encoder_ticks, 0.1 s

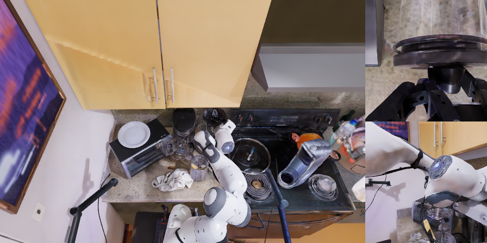R joints 78 -37 -92 -129 10 190 -53, 674 -241 360, 90 5 -42, -6 100 1, 34. Camera -254 -26 1528, 61 0 -79, 0 -100 0
2931,1622,1003,584,2161,4210,1450,34

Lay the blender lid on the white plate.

2926,1626,1009,587,2162,4204,1453,0
